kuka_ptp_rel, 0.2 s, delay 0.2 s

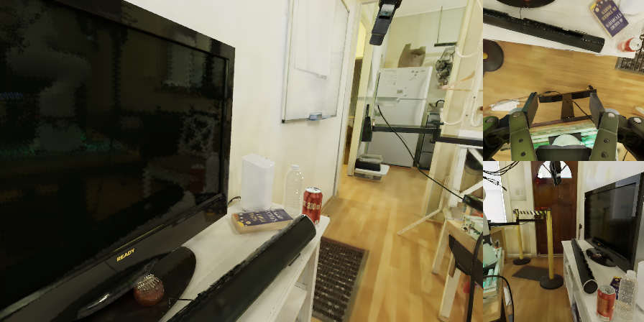R joints -6 -40 -3 -143 -1 115 4, 391 -62 531, 20 -1 -98, -17 -98 -3, 65. Camera 507 443 414, 22 -94 -24, -97 -24 3

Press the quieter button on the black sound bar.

PTP_REL {A1 0.40, A2 3.19, A3 -0.10, A4 0.18, A5 1.36, A6 2.40, A7 0.15}
GRIP(5.7)
